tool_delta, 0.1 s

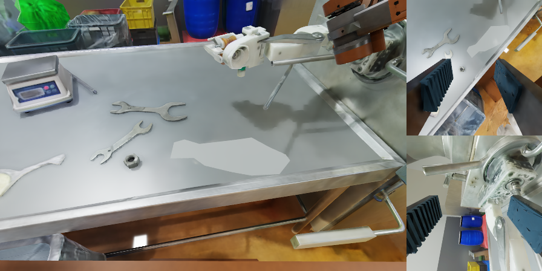R 393 117 538, 67 15 72, 5 97 -25, 71. L -166 5 325, 28 90 32, 75 0 -66, 46. Base. Camera 567, 0 73 68, 100 0 0

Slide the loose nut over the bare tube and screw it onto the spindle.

R486509498499498499501 L500500500500500500501 B500500500
